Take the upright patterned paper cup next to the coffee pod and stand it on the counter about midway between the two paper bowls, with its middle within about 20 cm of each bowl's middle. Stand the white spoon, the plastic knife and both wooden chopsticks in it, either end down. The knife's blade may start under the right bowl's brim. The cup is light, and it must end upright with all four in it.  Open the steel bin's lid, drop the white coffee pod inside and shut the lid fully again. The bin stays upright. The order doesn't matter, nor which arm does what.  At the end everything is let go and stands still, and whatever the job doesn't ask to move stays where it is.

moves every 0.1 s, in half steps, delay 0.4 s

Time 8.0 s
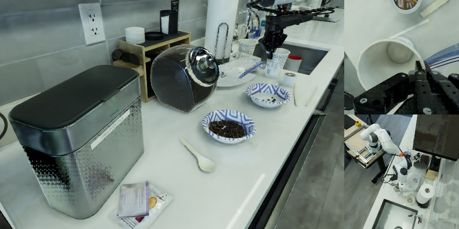C533 R600577487513599505409514461004e611488367

R496500498
hold
hold
R503492498
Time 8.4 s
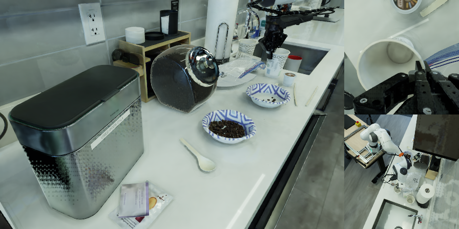C533 R600577487512599505409513461004e611488367

R504484495
R508466493
R513448490
R515422489
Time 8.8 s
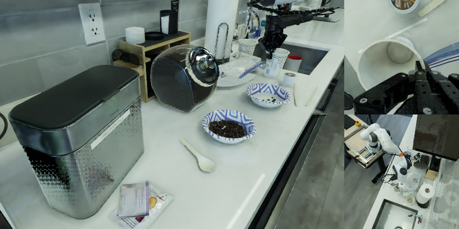C533 R600576487511599505409512461004e611487367

R515402487
R509388483
R502382483497498495496
R503414489498498492496
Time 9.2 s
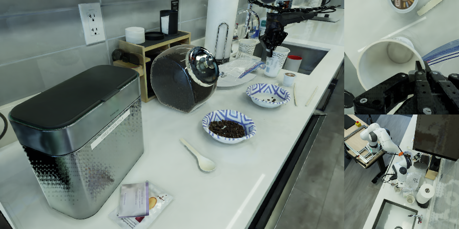C533 R600572487509599506408511462004e612485366

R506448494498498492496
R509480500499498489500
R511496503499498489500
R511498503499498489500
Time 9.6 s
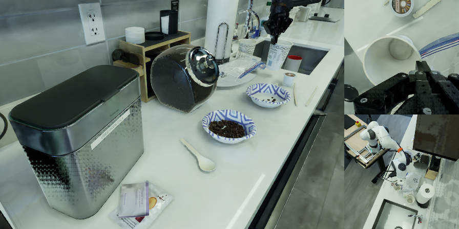C533 R599556484507600505408509462000e613481363

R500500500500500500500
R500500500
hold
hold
